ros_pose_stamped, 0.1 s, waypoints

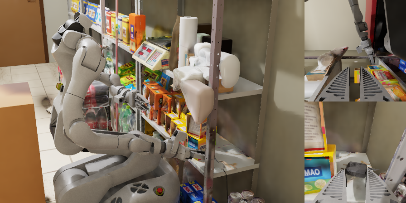R 522 -286 60, 94 -4 -34, -1 -100 10, 58. L 346 73 220, 22 -98 0, 1 0 -100, 30. Camera -303 -1646 915, 35 87 -34, 93 -37 0
right_pose: {position: {x: 0.5218, y: -0.2864, z: 0.0599}, orientation: {x: 0.818, y: 0.023, z: 0.572, w: 0.043}}
right_gripper: {position: 0.0577}
left_pose: {position: {x: 0.3462, y: 0.0729, z: 0.2201}, orientation: {x: -0.075, y: 0.702, z: -0.704, w: 0.079}}
left_gripper: {position: 0.0296}

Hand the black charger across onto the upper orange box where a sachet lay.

right_pose: {position: {x: 0.4739, y: -0.2748, z: 0.0768}, orientation: {x: 0.782, y: 0.114, z: 0.609, w: 0.062}}
right_gripper: {position: 0.0480}
left_pose: {position: {x: 0.3463, y: 0.0729, z: 0.2202}, orientation: {x: -0.076, y: 0.703, z: -0.703, w: 0.080}}
left_gripper: {position: 0.0304}
